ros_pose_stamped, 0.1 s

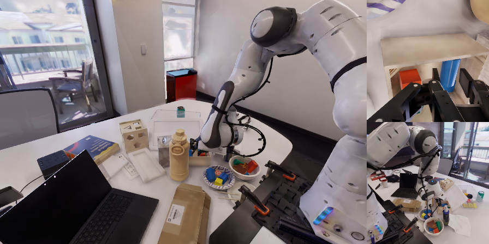R 561 -41 63, 41 9 -91, 57 75 33, 32. Camera 44 530 667, 65 -60 -48, -67 -74 1
pose: {position: {x: 0.5607, y: -0.0412, z: 0.0625}, orientation: {x: 0.335, y: 0.918, z: 0.113, w: 0.181}}
gripper: {position: 0.0324}

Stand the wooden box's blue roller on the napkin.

pose: {position: {x: 0.5623, y: -0.0394, z: 0.0607}, orientation: {x: 0.335, y: 0.918, z: 0.114, w: 0.180}}
gripper: {position: 0.0323}
